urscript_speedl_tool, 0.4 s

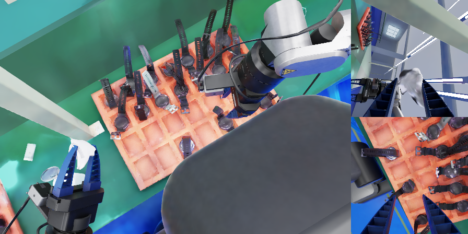R 138 740 202, -23 96 -14, -10 12 99, 52. L -174 568 61, 20 -26 95, -48 -87 -13, 43. Camera 897, 0 97 22, 100 0 0

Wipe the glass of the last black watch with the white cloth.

speedl(in_tool([-0.209, 0.060, -0.061, -0.22, -0.32, 0.43]), a=5) # right
rq_move(129) # right
speedl(in_tool([0.000, 0.000, 0.000, 0.00, 0.00, 0.00]), a=5) # left
rq_move(255) # left
